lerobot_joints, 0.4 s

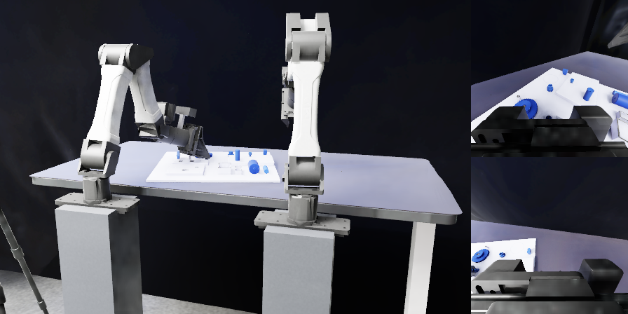R joints 10 97 67 0 0 0, 475 -167 138, 85 15 -51, 17 -98 0, 36. L joints -4 115 45 49 33 10, 457 132 24, 74 -60 -29, -62 -78 2, 27. Camera -881 -338 343, 94 25 -22, 26 -97 0
{"right_j1.pos": 10.0, "right_j2.pos": 97.2, "right_j3.pos": 67.1, "right_j4.pos": -0.4, "right_j5.pos": -0.1, "right_j6.pos": 0.0, "right_grip.pos": 49, "left_j1.pos": -3.9, "left_j2.pos": 114.7, "left_j3.pos": 45.2, "left_j4.pos": 49.4, "left_j5.pos": 33.5, "left_j6.pos": 10.0, "left_grip.pos": 37}

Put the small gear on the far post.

{"right_j1.pos": 11.9, "right_j2.pos": 98.6, "right_j3.pos": 67.7, "right_j4.pos": 0.5, "right_j5.pos": 0.4, "right_j6.pos": 0.4, "right_grip.pos": 51, "left_j1.pos": -0.2, "left_j2.pos": 100.0, "left_j3.pos": 50.5, "left_j4.pos": 26.6, "left_j5.pos": 37.8, "left_j6.pos": 14.1, "left_grip.pos": 41}
